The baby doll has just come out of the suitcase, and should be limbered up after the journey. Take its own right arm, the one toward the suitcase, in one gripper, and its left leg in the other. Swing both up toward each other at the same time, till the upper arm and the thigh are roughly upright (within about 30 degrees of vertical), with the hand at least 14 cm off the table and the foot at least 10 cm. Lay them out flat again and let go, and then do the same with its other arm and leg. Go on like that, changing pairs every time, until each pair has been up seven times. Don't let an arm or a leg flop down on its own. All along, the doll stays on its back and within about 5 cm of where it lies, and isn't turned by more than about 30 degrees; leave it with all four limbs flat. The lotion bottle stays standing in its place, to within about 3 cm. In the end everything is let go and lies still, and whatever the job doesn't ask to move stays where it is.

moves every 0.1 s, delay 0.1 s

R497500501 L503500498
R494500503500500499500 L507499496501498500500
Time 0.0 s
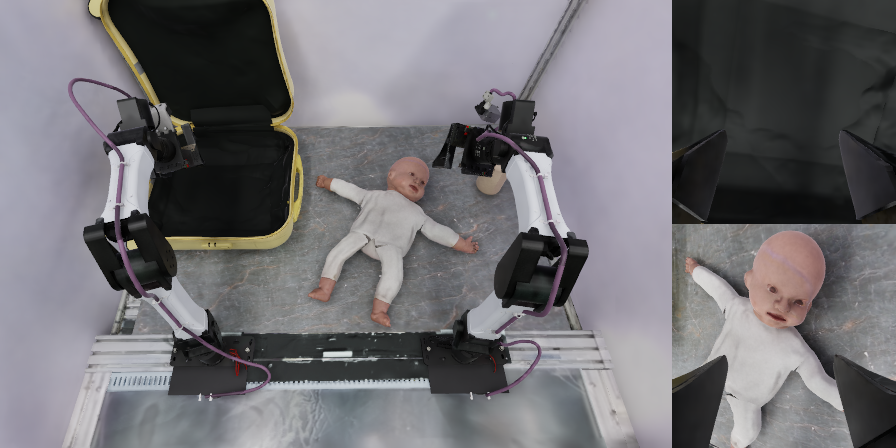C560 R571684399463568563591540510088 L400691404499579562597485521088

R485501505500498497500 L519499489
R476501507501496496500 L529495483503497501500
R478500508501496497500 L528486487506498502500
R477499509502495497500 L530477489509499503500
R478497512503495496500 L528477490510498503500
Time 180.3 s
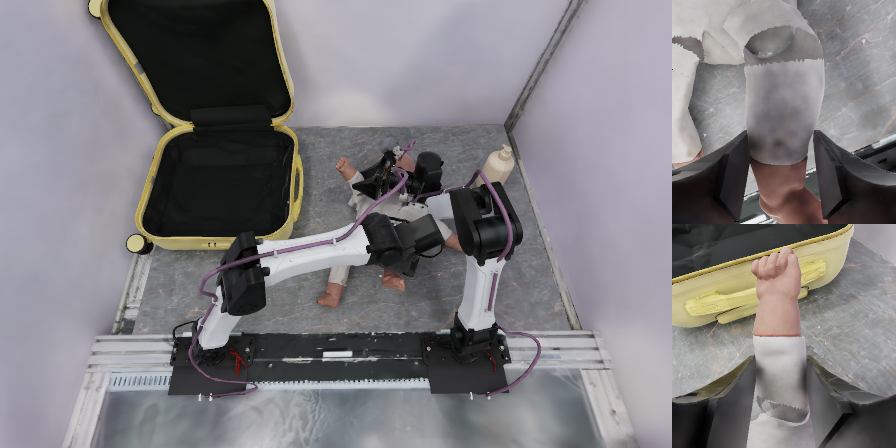C560 R513706405406501533533510594040 L537706344526584547592493460047

R502501501503498504490 L506495522501496497490
R501506502501498501490 L504497516501495497490
R500512503498499499490 L503498511500494496490
R497517503495499495490 L502499503501492496490
R496521504493499492490 L502500496501491495490
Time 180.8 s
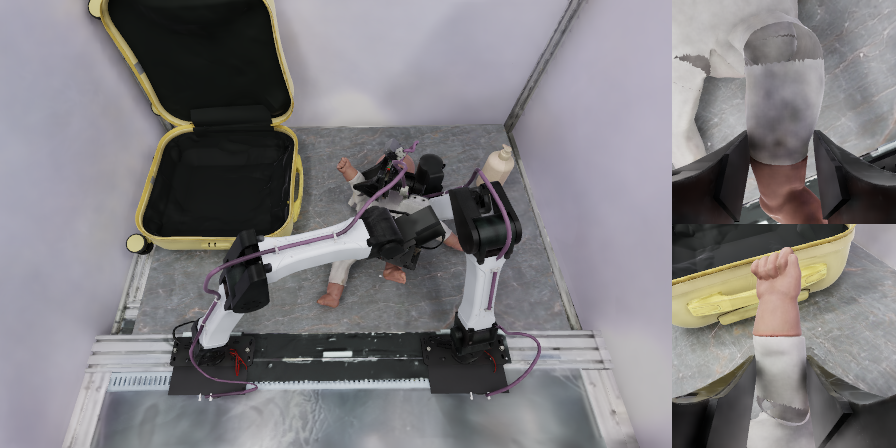C560 R514706404406500533533509594040 L537705346527584548592493461047

R493524505491499488490 L501503487501490494490
R492527506490500486490 L499506481501490494490
R490529506489501484490 L498508478501491495490
R489530505489501483490 L499508478501491495490
R489533505488501482490 L501508484503492494490
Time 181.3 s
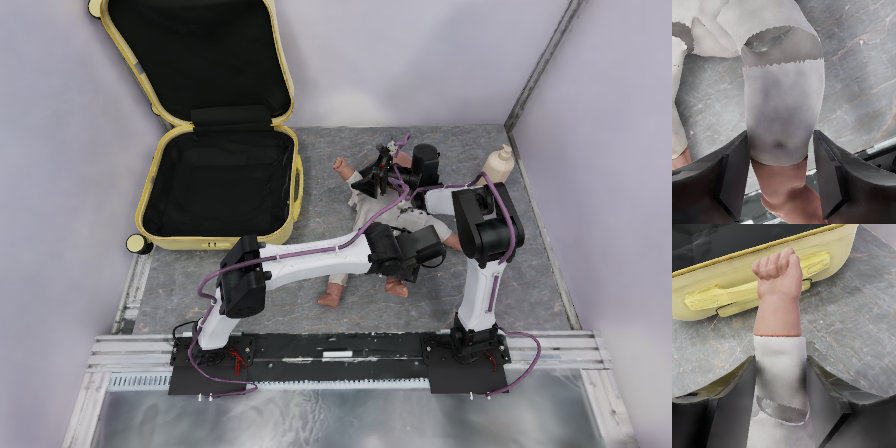C560 R511706406406513532533511594040 L537711338525584549594492467047

R489535504488501481490 L502507488506492493490
R490538502487501479490 L503506492509493493490
R490540501487500478490 L504504495511494492490
R490543499486500477490 L503502497512495492490
R489546498485499476490 L502501498512496493490
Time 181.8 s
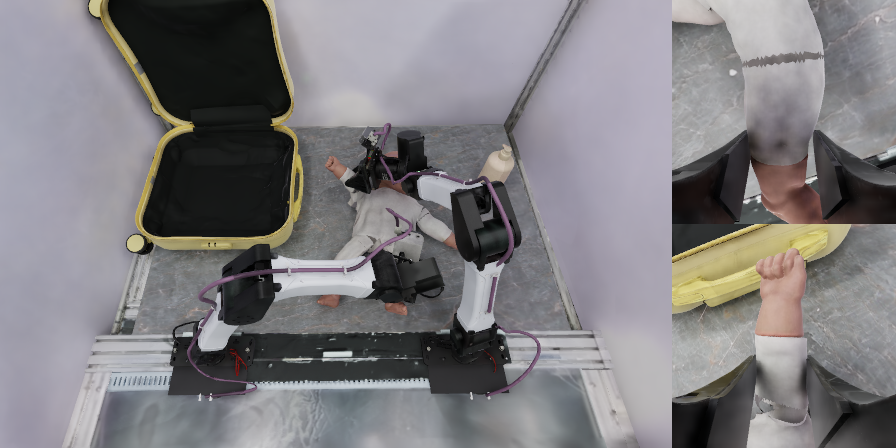C560 R507708409411535531537512592040 L537723332524579557595493469047

R489550498485499475490 L502498500512497493490
R490554497484498474490 L502497501512497493490
R493558495484498472490 L502498502512497493490
R496561493483498470490 L502498502512497493490
R499564492483498469490 L503498503512498493490
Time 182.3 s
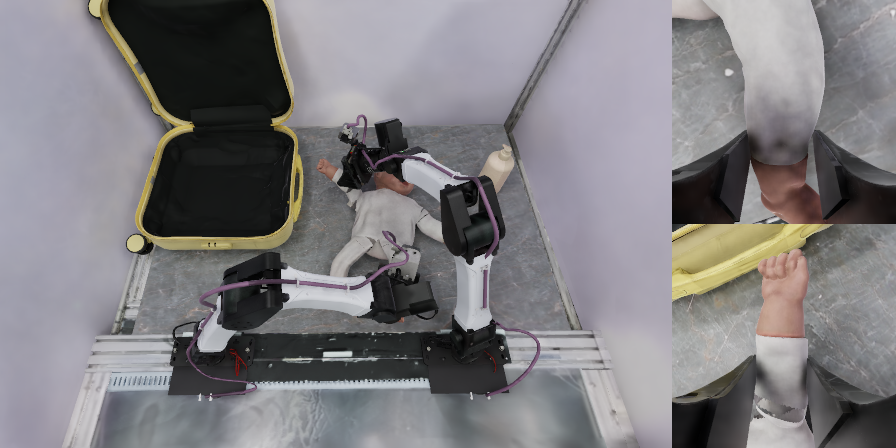C560 R501712411420554526538513591040 L536729331525572565595496468047

R502566491482498468490 L503499504512498494490
R504566491483498469490 L503501505511498494490
R506564491485499471490 L502501505510497495490
R509557489487499476490 L503500505508497495490
R511551489489500480490 L502502504506497497490
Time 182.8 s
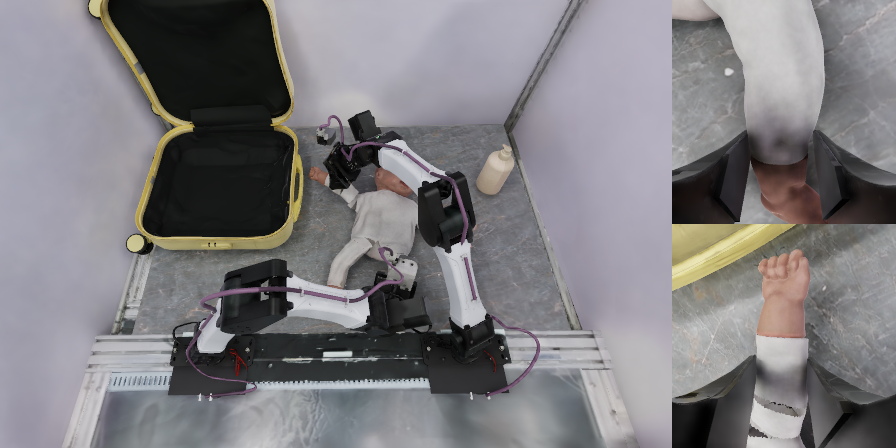C560 R496721413432571519539513591040 L536732331527563572594497467047

R512547490490500483490 L501504504504498498490
R511545492491500484490 L500506504504498499490
R511545493491500485490 L500507504503498499490
R509543494492500487490 L499508504
R508539495493500488490 L498509503501498500490
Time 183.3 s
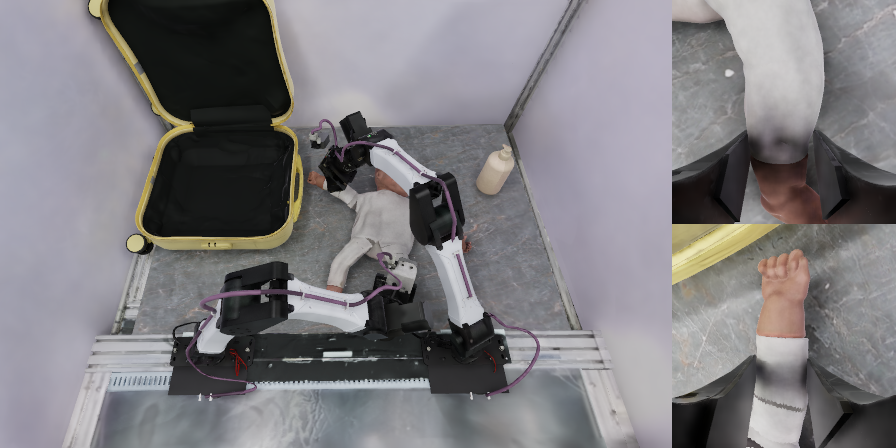C560 R495725414436576516539513591040 L536732331528561574594497467047

R506536497495500490490 L497511502501498501490
R507533497495500491490 L497511502
R507531497495500491490 L497511502
R507529497496500491490 L497511503
R507529497496500492490 L497511503
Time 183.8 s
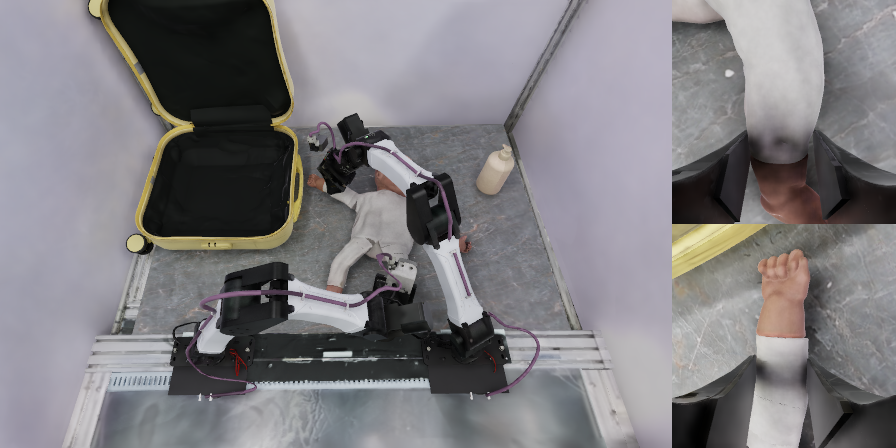C560 R495727414438577515539513591040 L536732331528561575594497467047

R507528497496500492490 L497511503
R507528497496500492490 L497511503
R507526497496500492490 L497511502
R507520497497500494490 L497511500
R506516497498500495490 L497511500
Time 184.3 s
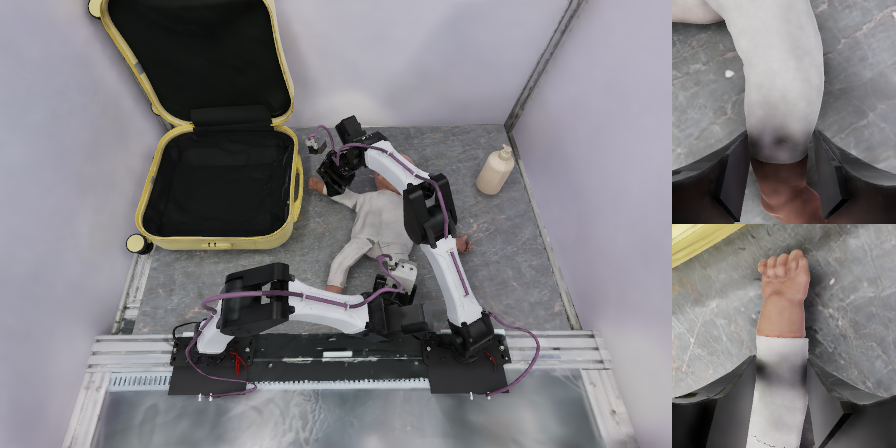C560 R495730414440579514539514591040 L536732331528560575595497468047

R506515497498500496490 L497510500
R506515498498500496490 L497511501
R506499498498501496540 L497497500499500502537
R506483498498501496540 L497484500499500502537
R507470497499501499540 L495480500499500503531
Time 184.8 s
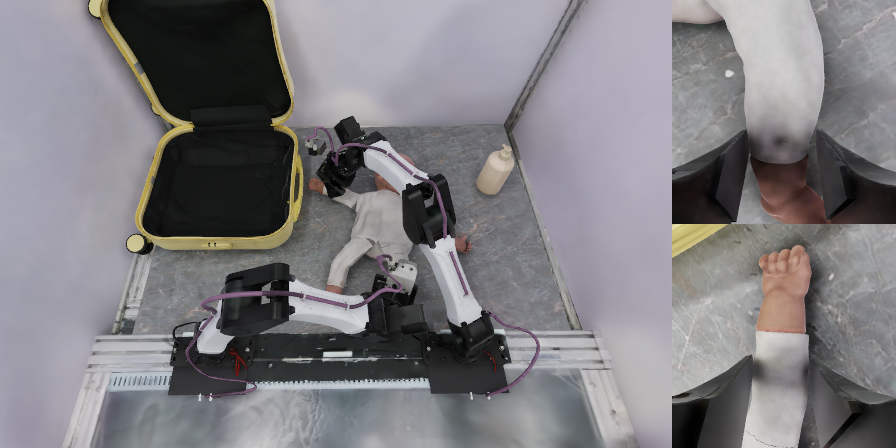C560 R498733412447584512541512591077 L536732331527560575595498468081

R501449500503501507511 L493476500499499503500
R504437499507502512507 L496465500
R508425498510503515500 L498455501499500499500
R505427501511503515500 L500456502499500497500
R506425508514503517500 L496453503499499495500
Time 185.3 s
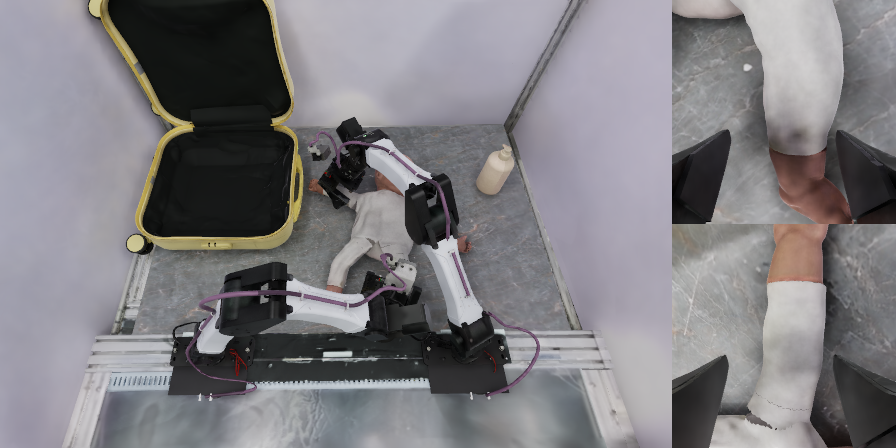C560 R504724408450586512542512590087 L532728331523562575594504468082

R507433508515503518500 L491455504498499495500
R514445498512503517500 L484460506497499496500
R517447495512503517500 L478464507497499496500
R516443496514502519500 L471473507496499498500
R514442496515502520500 L467481506496500500500
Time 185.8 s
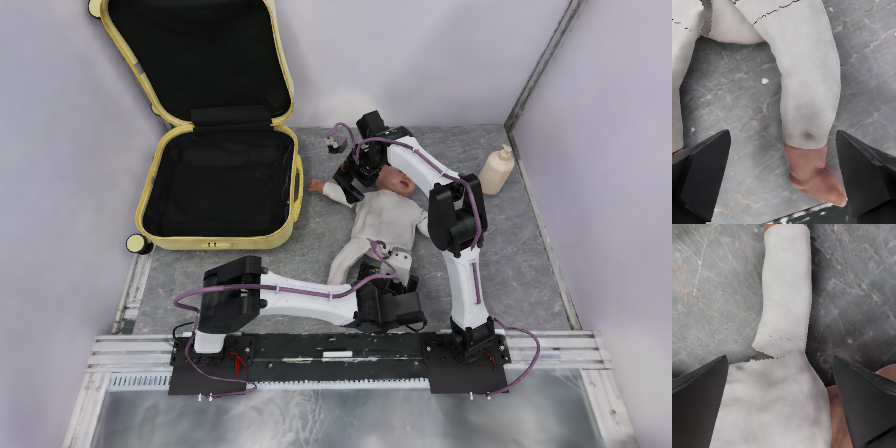C560 R515717404449584519547508588087 L528719333524561575595500470082

R514446493516501521500 L468485505496501501500
R515449492516501521500 L468487505496501501500
R517454490516501521500 L469487505496501500500
R518455490516500520500 L470487505496501499500
R520458488517500520500 L470488505496500499500
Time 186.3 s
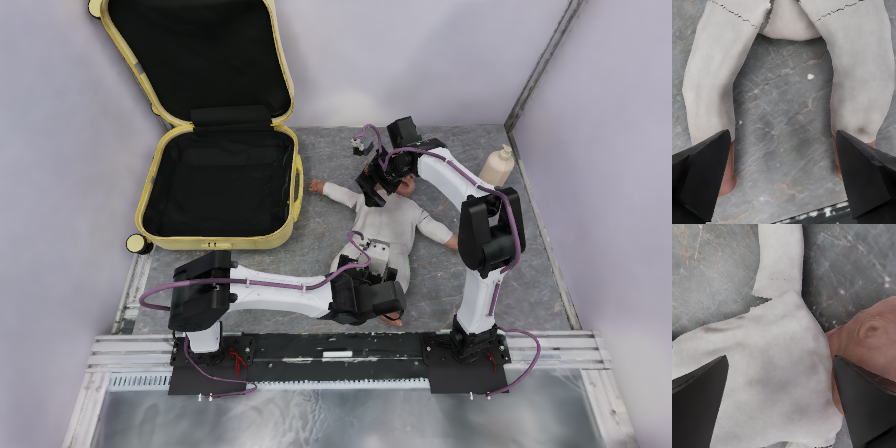C560 R528712397444578529551505586087 L515718336521564574596502471082

R521460487517500520500 L472489505496500498500
R510463493515498518500 L482490503496501498500
R510465493516498518500 L483492503496501498500
R511468492517497518500 L484493503497501497500
R509473489515497517500 L485494502497501497500
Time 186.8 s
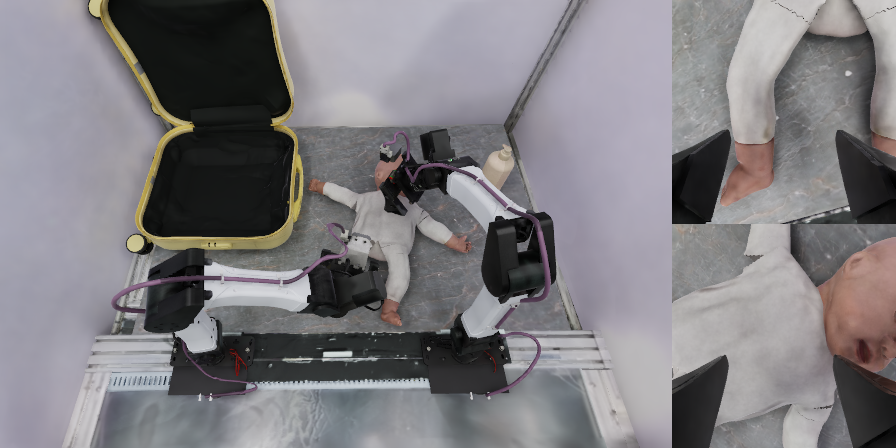C560 R540709390440571537555502584087 L505718338519566573596503472082

R514472488516498517500 L488495503498501496500
R513470490518497518500 L494496504498501494500
R511474489517496517500 L497498503499501494500
R515477488518496516500 L499501502499501495500
R515479488519496516500 L504502501499501494500
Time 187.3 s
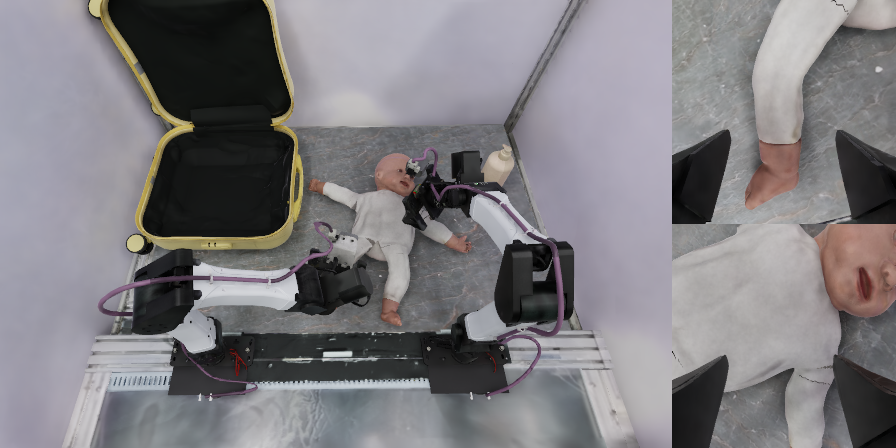C560 R551710383438564545559500581087 L500721339518567572596503473082

R514482487519495515500 L505502501499501494500
R517486489519496514500 L505504500499501495500
R516489492520495513500 L504506500499501496500
R517492492520495512500 L505507500499501496500
R516498493519496511500 L504509500498501497500
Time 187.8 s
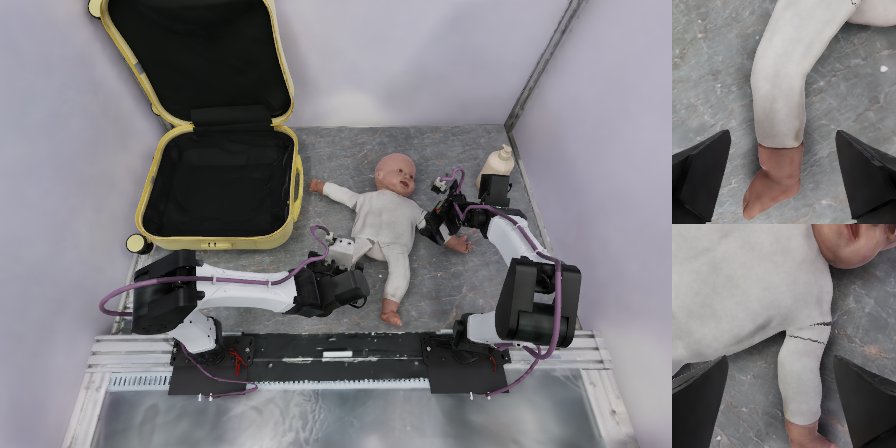C560 R564717376436556553563498578087 L500724339520566573596500473082

R513501495518495509500 L504510500
R512504497517495508500 L504510500
R505498500515495508500 L504507500
R502501504512495508500 L504506500
R499500506511495508500 L504505500498501499500
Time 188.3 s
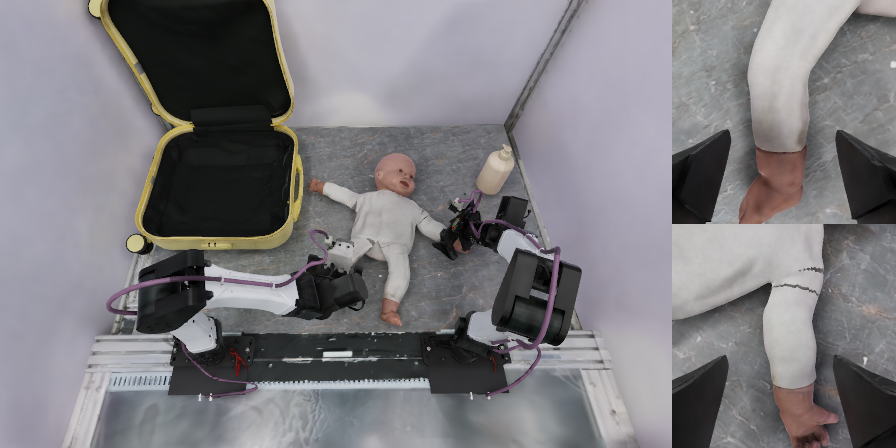C560 R573726373436552557564495576087 L499728339520566573596500474082

R500501508510496508500 L503505499
R500500507509497508500 L502505499
R497492506510497508500 L502503499
R495490507510497508500 L502503499
R494489507509497509500 L503503499
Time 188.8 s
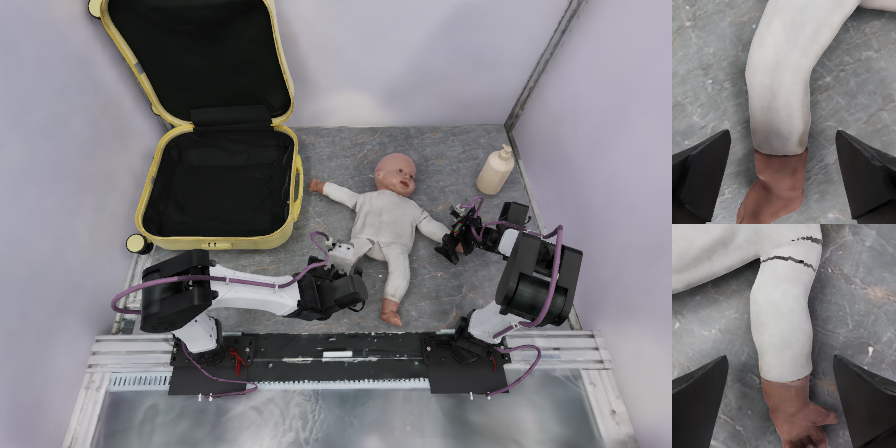C560 R575732373437553557564495576087 L499730339520566573596501474082

R494491507508498509500 L502504499
R494491506508498510500 L502504499
R494489507508498509500 L502503499
R494489506508498510500 L502503499498501500500
R492489504507498510500 L501503499
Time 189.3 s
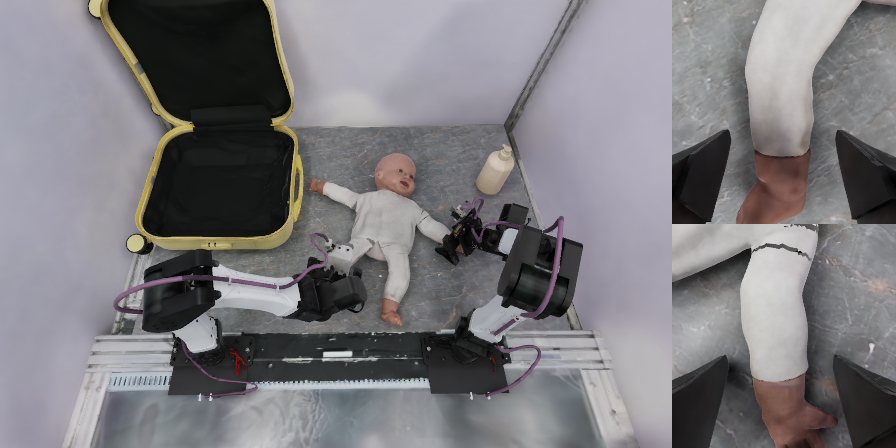C560 R576734374436552556565497576087 L499731339519566573596501474082

R493488504506498509500 L501502499
R494488503506498508500 L502501499
R494488503506499507500 L502500499
R495488503506499507500 L503499499
R495488503506499506500 L502499499
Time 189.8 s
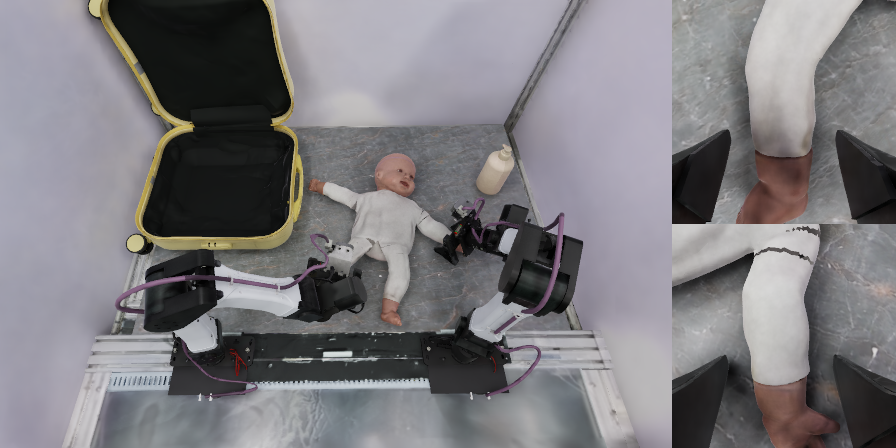C560 R575734374435551556564498577087 L499732339519566573596501474082

R495488503506499506500 L502499499
R494488503505499506500 L502499499
R494489502505499506500 L502499500
R494489502504498506500 L502499500
R495490502503498505500 L502498501
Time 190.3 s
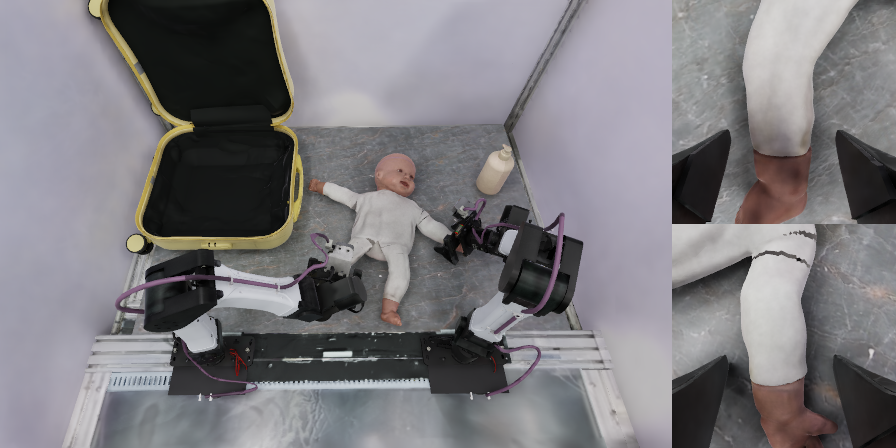C560 R575733374433547558565498576087 L499732339520567571596501473082

R496492501502498503500 L502498501
R498494501 L502498501
R499496502 L502498501
R500497502 L502498500
R501497502 L502498500
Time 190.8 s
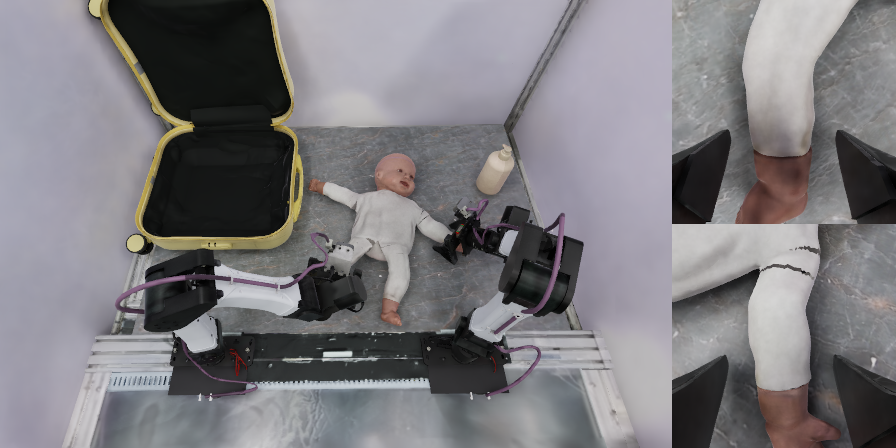C560 R574732374431544558564498577087 L499732339520568571596501473082

R501498502 L502498500
R501499501 L502498501
R501499502 L502498500
R501499502 L502498500
R501499502 L502498500
